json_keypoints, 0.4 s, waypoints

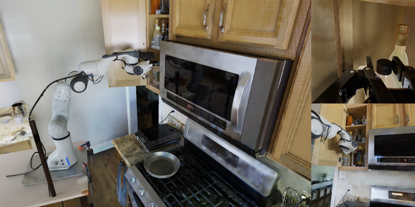R 782 223 715, 62 78 -1, 78 -62 1, 37. Camera 237 -1375 1078, 30 86 -41, 94 -33 0
{"arm": {"points": [707.3, 129.5, 717.0, 759.9, 241.0, 714.9, 804.6, 205.3, 715.7]}}

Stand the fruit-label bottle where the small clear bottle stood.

{"arm": {"points": [729.0, 142.1, 719.5, 783.1, 252.9, 719.4, 827.2, 216.8, 719.3]}}
